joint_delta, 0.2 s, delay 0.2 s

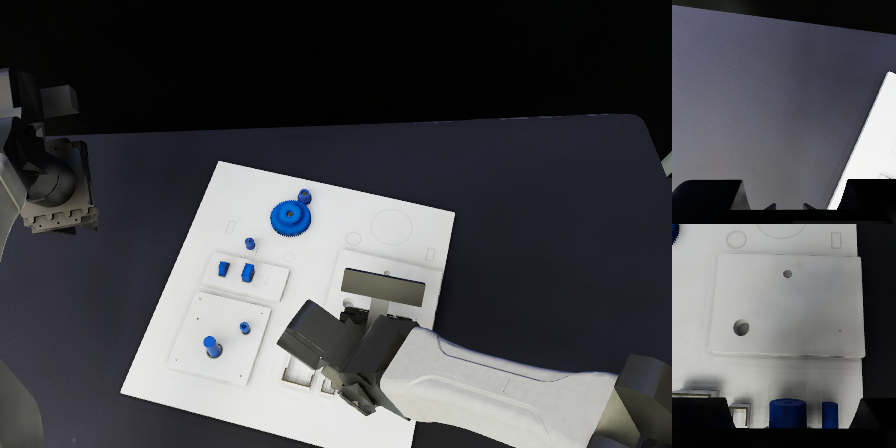R joints 51 93 52 -37 28 65, 218 -52 32, 48 -15 -86, -30 -95 0, 29. L joints 6 108 94 -52 0 0, 411 295 137, 41 5 -91, 11 -99 0, 24. Camera 2 10 820, 49 -5 -87, -9 -100 0

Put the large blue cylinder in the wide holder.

R516504646369506524471
